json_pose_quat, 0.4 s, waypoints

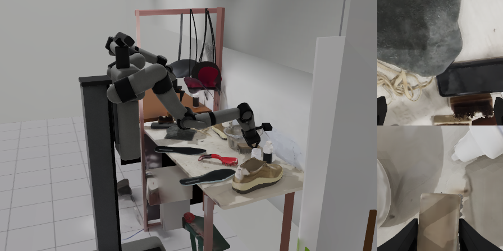R 602 -113 85, 41 28 -87, -10 -93 -34, 33. L 357 405 200, 0 0 -100, -87 49 0, 89. Camera -363 -1632 837, 35 87 -34, 93 -37 0
{"right": {"position": [0.602, -0.113, 0.085], "rotation": [0.161, -0.963, 0.084, -0.199], "gripper": 0.033}, "left": {"position": [0.357, 0.405, 0.200], "rotation": [0.001, -0.504, 0.864, 0.001], "gripper": 0.089}}

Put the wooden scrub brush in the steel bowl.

{"right": {"position": [0.604, -0.114, 0.087], "rotation": [0.167, -0.961, 0.086, -0.202], "gripper": 0.000}}
